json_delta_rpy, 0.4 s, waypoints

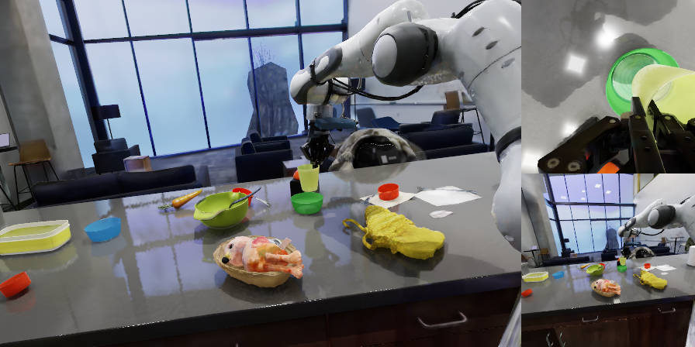R 660 -323 157, 4 11 -99, 33 94 12, 5. Camera 27 492 425, 73 -64 -25, -67 -73 -11

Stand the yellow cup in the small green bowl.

{"arm": {"position": {"x": 13.4, "y": -2.6, "z": -15.3}, "rotation": {"roll": 0.2, "pitch": 0.1, "yaw": -4.7}, "grip": 0.01}}
